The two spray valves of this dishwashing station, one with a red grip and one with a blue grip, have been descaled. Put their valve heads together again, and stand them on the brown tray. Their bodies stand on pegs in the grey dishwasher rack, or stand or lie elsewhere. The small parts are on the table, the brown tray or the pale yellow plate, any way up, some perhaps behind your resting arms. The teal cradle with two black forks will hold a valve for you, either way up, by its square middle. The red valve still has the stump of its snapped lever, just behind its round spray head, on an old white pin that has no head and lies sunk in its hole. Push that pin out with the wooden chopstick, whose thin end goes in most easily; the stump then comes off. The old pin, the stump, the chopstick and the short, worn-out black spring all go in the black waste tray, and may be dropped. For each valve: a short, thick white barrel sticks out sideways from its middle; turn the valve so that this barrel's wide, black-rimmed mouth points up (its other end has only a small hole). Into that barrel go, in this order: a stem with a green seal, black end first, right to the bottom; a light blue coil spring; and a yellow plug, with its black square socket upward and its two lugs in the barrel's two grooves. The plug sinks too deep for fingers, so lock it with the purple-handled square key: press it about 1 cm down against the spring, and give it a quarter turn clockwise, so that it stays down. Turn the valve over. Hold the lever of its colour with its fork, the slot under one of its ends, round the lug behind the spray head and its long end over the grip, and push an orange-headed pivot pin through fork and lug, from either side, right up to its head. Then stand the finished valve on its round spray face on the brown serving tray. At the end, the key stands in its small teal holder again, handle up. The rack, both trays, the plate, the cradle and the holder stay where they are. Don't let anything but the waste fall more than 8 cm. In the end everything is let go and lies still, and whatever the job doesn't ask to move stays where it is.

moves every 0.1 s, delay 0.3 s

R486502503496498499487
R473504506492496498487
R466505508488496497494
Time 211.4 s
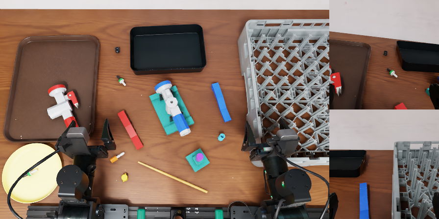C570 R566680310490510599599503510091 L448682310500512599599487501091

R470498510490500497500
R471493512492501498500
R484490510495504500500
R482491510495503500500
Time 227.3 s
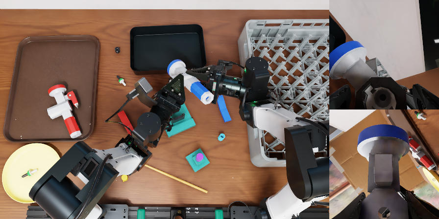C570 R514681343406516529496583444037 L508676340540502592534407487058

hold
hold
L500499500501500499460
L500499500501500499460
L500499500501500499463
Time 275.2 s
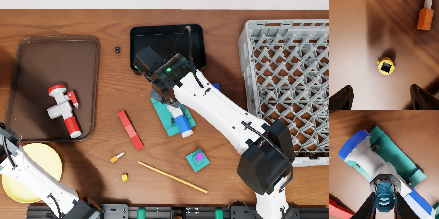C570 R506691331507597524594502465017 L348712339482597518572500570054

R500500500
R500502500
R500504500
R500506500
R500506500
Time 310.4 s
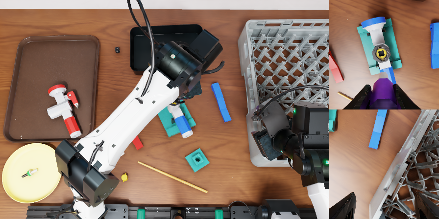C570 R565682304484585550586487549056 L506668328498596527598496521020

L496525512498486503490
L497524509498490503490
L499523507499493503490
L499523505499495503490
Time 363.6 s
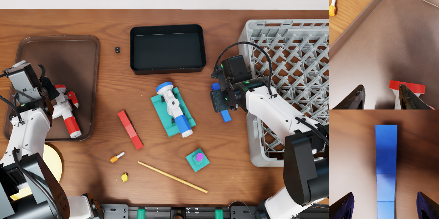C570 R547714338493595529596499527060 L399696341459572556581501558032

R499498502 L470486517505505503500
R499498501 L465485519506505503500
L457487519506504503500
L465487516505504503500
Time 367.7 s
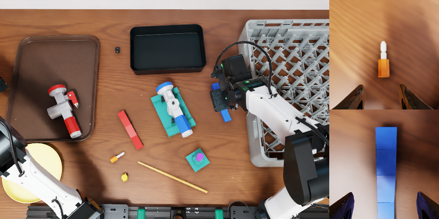C570 R547714339493595529596499527060 L349715355458571557580500560032

R500512505 L493509507500499501500
R500513504 L495510506
R501519501 L496512505
R501521500 L495510506
R502522500 L494508508
R502519498497500499500 L496506506
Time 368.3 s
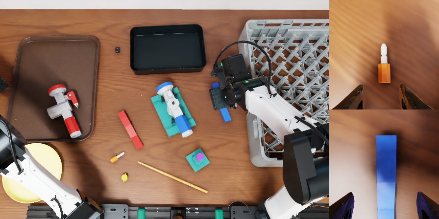C570 R546714341492594532596499527060 L348717356458571556580500560032

R503519497 L496504506
R503519497 L496504507
R503522496496500499500 L495505507
R504524495496500499500 L496507507
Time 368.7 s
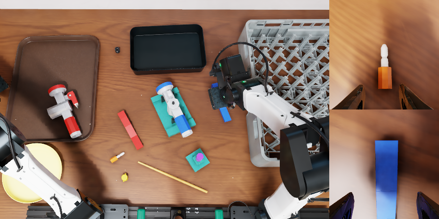C570 R546717342492594533596499527060 L347720358458571556580500560032

R504522495496500499500 L497507505
R505519492496500499500 L498504504
R505518491495500498500 L498502502
R506517491495500498500 L498500502
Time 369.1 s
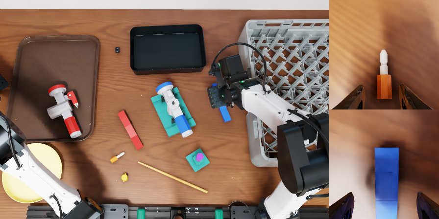C570 R545719344492594534596499527060 L346722360458571557580500560032

R506517490495500498500 L498500502
R505516491495500499500 L498500502
R505514491496500499500 L498501501
R504509494
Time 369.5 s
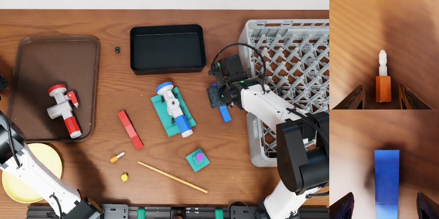C570 R545720344492594534596499527060 L346722360458571557580500559032

R501504497
hold
hold
hold
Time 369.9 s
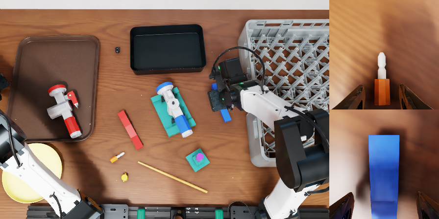C570 R547723342493595530596498527060 L345722361457571556580501560032

hold
R500501499500500500491 L500500500500500499491
R500501500500500500491 L500500500500500499491
R500500500500500500482 L500500500500500499482
R500500500500500500482 L501501499500500499484
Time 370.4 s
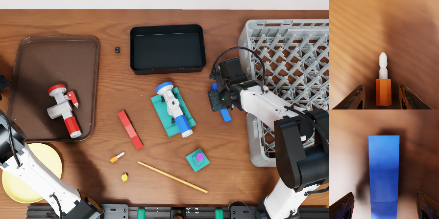C570 R547723342493595530596498527057 L345722361457571556580501560030

R500499500500500500482 L501501499499500499488
R500499500500500500482 L501501498499500500489
R500499500500500500482 L501501499499500500494
R500499500500500500484 L501501499500500500494
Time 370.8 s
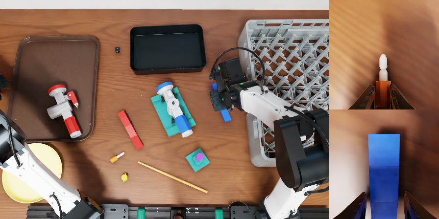C570 R547723342493595530596498527029 L345722361457570557580500560014

R500499500500500500491 L501501499500500500494
R500499500500500500491
R500499501500500500491
hold
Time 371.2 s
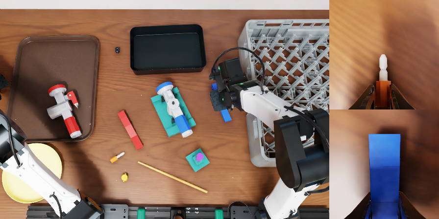C570 R547723342493595530596498527023 L345722361457570556580500560014

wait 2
L501501499
L501501499
L501501499
L501502499
L501501499
L501502499
L501502499
hold
L501501499
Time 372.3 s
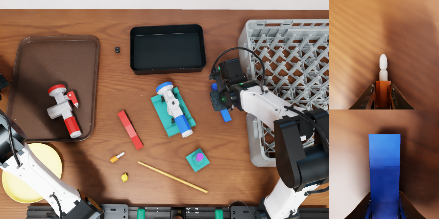C570 R547723342493595530596498527023 L345722361457570557580500560014

L501501499
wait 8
R496478504503500501490 L503480500500502500490
R492456508505499502490 L506458501501504501490
R485447507506499502490 L518455497500507499490
R478443505508498502490 L527452498502511499490
R475448499507498502490 L535455499503515498490
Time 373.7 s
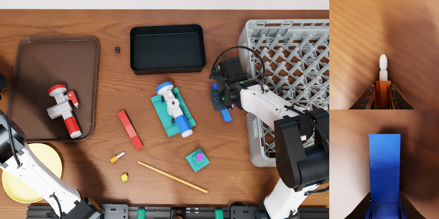C570 R547722341494596527596498527023 L346722359459573554580500560014

R480462496505499501490 L530462503504514498490
R478463495505499501490 L531465504504515498490
R474461494505499501490 L534466502503516497490
R468456493506498501490 L538464501503518496490
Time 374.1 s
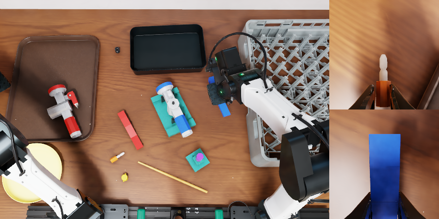C570 R542709342492595529595499531023 L355715355467577555583497555014

R474459497507499502490 L530463505505516499490
R474462496507500502490 L530463506506516499490
R472464492506500501490 L535467503505516497490
R465463490505498501490 L540468501505518496490
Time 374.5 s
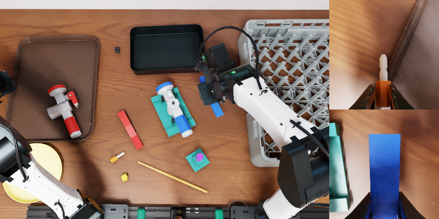C570 R532700339490595529593499536023 L367710353481580556590491543014

R471467493505499501490 L532469503506516497490
R472472491504500501490 L533468503506516497490
R470480486502500500490 L536469501506517496490
R464483482500498500490 L543469500505519495490
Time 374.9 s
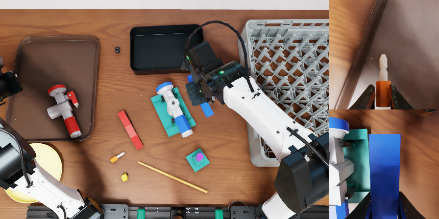C570 R523693336489595529592499539023 L376707351493582557593485533014

R473489488 L531471504507515498490
R481500490499501499490 L532471504507516498490
R485508489497502498490 L536473500506516496490
R483511487496502498490 L543472498505518494490
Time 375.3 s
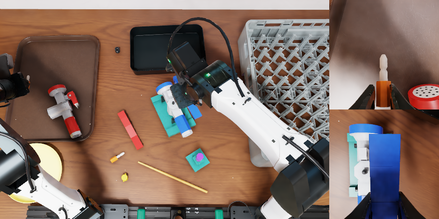C570 R511686331486595529590499544023 L389703348508583556596478519014

R488515490497502499490 L546471499507520494490
R496517494498503499490 L546471500507520494490
R502520496498504500490 L545473499507520494490
R504519495497503499490 L546474499507520493490
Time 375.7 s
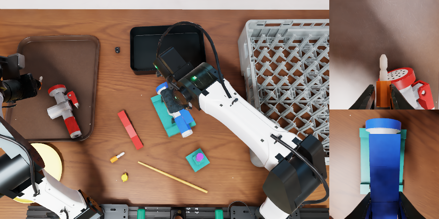C570 R507689328488596525590500545023 L399701346520583552595471509014

R504515493497502498490 L546475498508519493490
R502509495 L545476498508519493490
R502509495 L546476497508519492490
R502508495 L546477498508519492490
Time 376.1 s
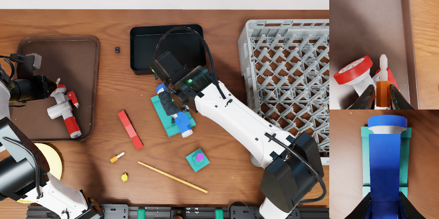C570 R506692328488596525590500543023 L414698343536581545593463493014

R502508495 L546478498508518491490
R502507496 L546480497507518491490
R501504497 L546483496507518490490
R500502498 L544485496506517490490
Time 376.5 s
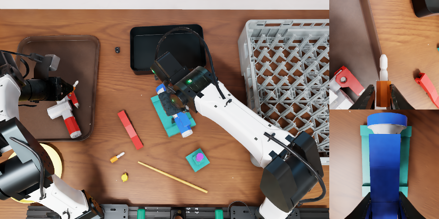C570 R507693327489597524590500543023 L430696340552577536585454476014

L545487496506517489490
L545490496505517489490
L545493495504517488490
L545496495504517488490
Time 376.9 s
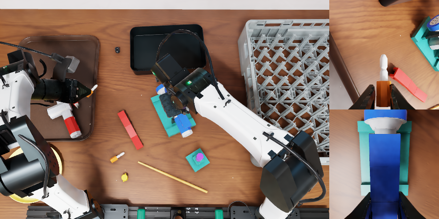C570 R507694327490597523591500542023 L444695337564573525576446463014

L545498494503517487490
L544497494503516487490
L545497496504516487490
L546496498505516487490
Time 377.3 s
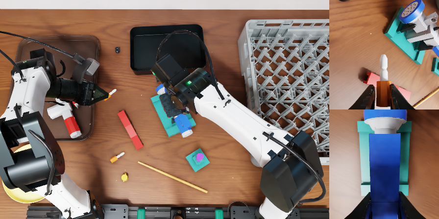C570 R507694327490597523591500541023 L457695333572568514565440453014

L546496499504516487490
L541497501504514487490
L534497505505511488490
L528495510506508490490
